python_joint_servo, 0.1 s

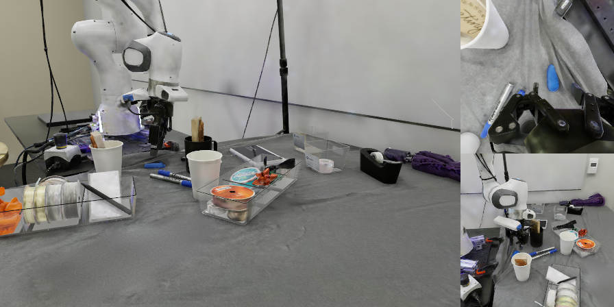R joints -6 5 5 -167 -29 164 -25, 295 0 57, -11 -13 -98, -77 64 0, 62. Camera 1236 -448 353, -75 59 -29, 62 79 0
arm.servo_j([-0.104, 0.094, 0.080, -2.909, -0.504, 2.864, -0.428])
arm.gripper.move(0.062)

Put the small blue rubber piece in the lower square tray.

arm.servo_j([-0.101, 0.091, 0.059, -2.928, -0.557, 2.901, -0.395])
arm.gripper.move(0.061)
